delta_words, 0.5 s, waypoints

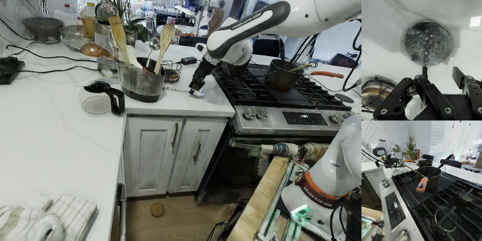R 120 416 767, -32 94 8, 0 8 -100, 45. Camera 451, 10 63 77, 99 -16 0

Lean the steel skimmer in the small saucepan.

R left 73 up 47 near 3 tipnear 5 cw 1 tipleft 1 close 1
